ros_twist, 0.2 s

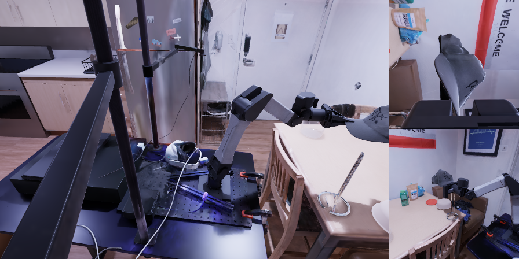R 522 147 413, 99 -10 4, -3 6 100, 3. Camera -4 -630 831, -11 83 -54, 99 13 0

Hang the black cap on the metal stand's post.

twist: {linear: {x: -0.059, y: -0.080, z: -0.028}, angular: {x: -0.03, y: -0.12, z: -0.47}}
gripper: {position: 0.000}
